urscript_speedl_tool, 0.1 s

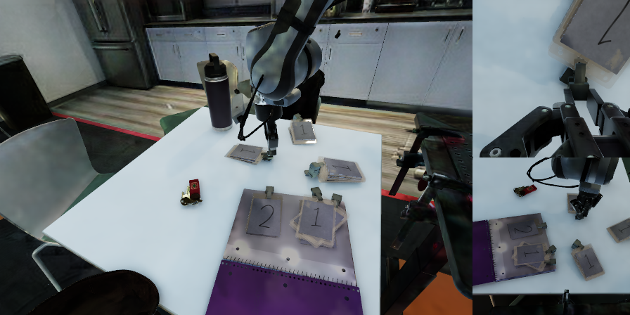R 81 431 590, 8 100 -4, -1 4 100, 20. Camera 467, -5 61 79, 100 7 0

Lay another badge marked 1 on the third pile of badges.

speedl(in_tool([0.000, 0.000, 0.000, 0.00, 0.00, 0.00]), a=5)
rq_move(255)
